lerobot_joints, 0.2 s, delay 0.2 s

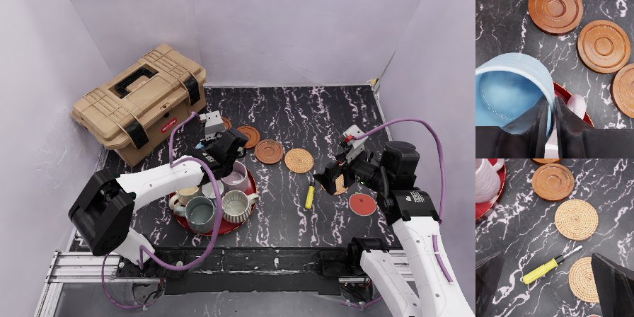R joints -1 40 37 -29 -37 -20, 233 -217 203, 69 59 -42, 64 -76 0, 91. L joints -46 90 57 -14 -44 -45, 340 97 136, 84 14 -53, 24 -96 13, 6. Camera -126 22 852, 51 2 -86, 0 -100 -3
{"right_j1.pos": -0.6, "right_j2.pos": 39.6, "right_j3.pos": 36.9, "right_j4.pos": -28.7, "right_j5.pos": -36.7, "right_j6.pos": -19.5, "right_grip.pos": 99, "left_j1.pos": -45.9, "left_j2.pos": 90.4, "left_j3.pos": 57.5, "left_j4.pos": -13.8, "left_j5.pos": -44.4, "left_j6.pos": -45.3, "left_grip.pos": 6}

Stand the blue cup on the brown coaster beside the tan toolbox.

{"right_j1.pos": -0.6, "right_j2.pos": 39.6, "right_j3.pos": 36.9, "right_j4.pos": -28.7, "right_j5.pos": -36.7, "right_j6.pos": -19.5, "right_grip.pos": 100, "left_j1.pos": -46.1, "left_j2.pos": 89.3, "left_j3.pos": 59.3, "left_j4.pos": -15.0, "left_j5.pos": -45.9, "left_j6.pos": -45.6, "left_grip.pos": 0}
